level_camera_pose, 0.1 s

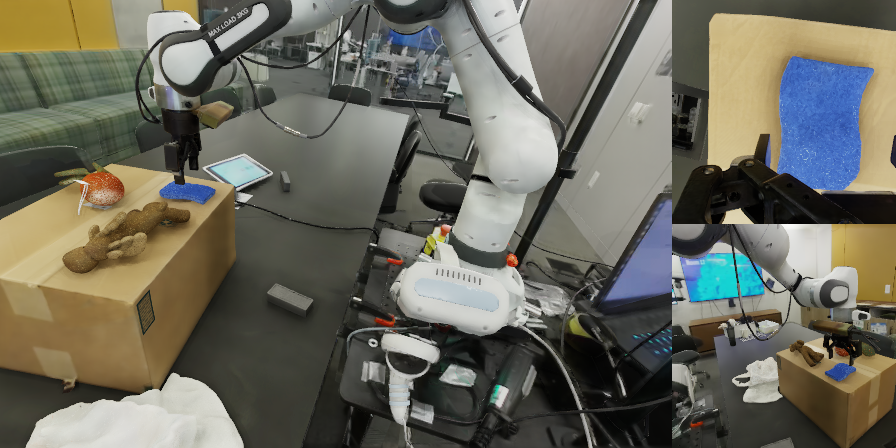R -318 371 750, 3 100 -1, 1 -1 -100, 84. Camera 685, 7 52 85, 99 -14 0
R421593438503600499501499400084

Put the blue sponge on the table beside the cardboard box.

R420600438501600500503499400085
